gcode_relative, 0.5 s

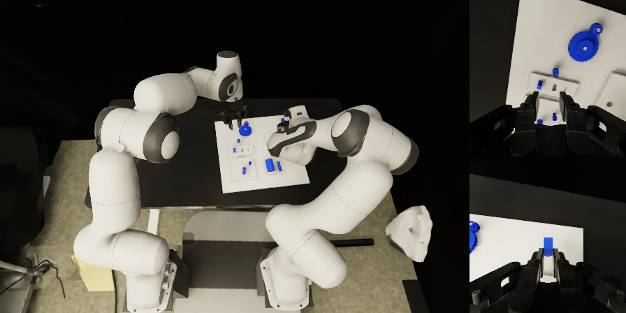R 606 -310 81, 67 16 -72, 24 -97 1, 11. L 554 -76 148, -20 -8 -98, 35 -94 1, 27. Camera -182 -46 1140, 50 -2 -86, -3 -100 1

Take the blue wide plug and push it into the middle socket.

T1 G91 G1 X-51.0 Y79.6 Z38.8 A-1.1 B3.8 C15.9 S0.3
T2 G91 G1 X-0.8 Y-34.9 Z1.9 A-1.4 B3.8 C10.7 S26.9
